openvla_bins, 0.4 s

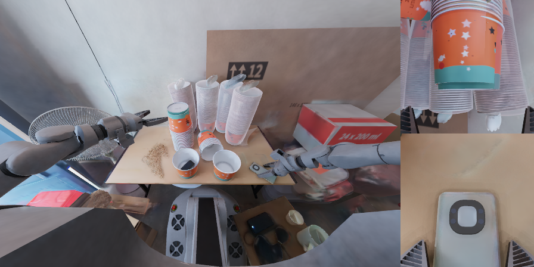R 417 250 749, -31 46 83, 69 -49 53, 90. L -225 -95 583, 49 -37 79, -86 -34 38, 119. Base. Camera 708, -1 -74 -67

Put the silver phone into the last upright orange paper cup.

128 121 128 130 128 129 191 128 128 128 128 128 128 255 128 128 128
